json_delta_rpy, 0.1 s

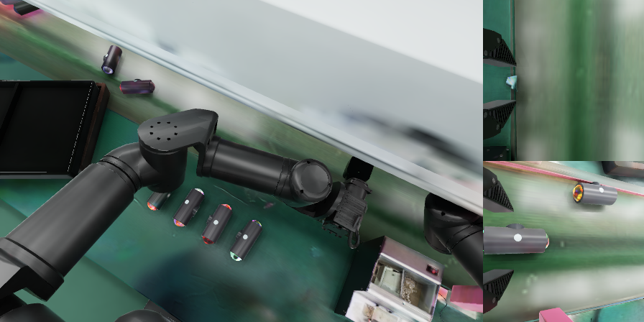R 566 -407 75, 13 -49 -86, -99 -2 -14, 75. L 430 -129 42, 10 -4 -99, 0 -100 4, 45. Camera 178 -1 780, 36 20 -91, 49 -87 0

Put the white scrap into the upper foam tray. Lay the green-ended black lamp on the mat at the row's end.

{"right": {"position": {"x": 0.6, "y": -0.7, "z": -2.2}, "rotation": {"roll": 0.2, "pitch": 0.1, "yaw": 0.0}, "grip": 0.71}, "left": {"position": {"x": -0.4, "y": -1.6, "z": -1.9}, "rotation": {"roll": -0.3, "pitch": 0.1, "yaw": 1.9}, "grip": 0.34}}
